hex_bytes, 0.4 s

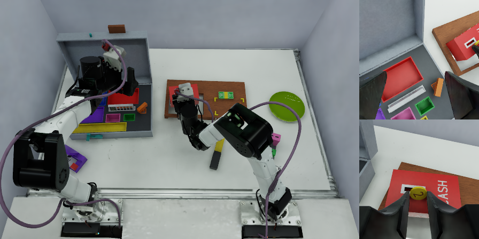R 11 877 604, -17 8 98, 98 -10 18, 25. L -198 769 602, 43 44 79, 89 -6 -45, 88. Camera 976, 0 87 49, 100 0 0

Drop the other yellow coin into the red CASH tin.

7707F88197CE838822DE1800800800800800800000
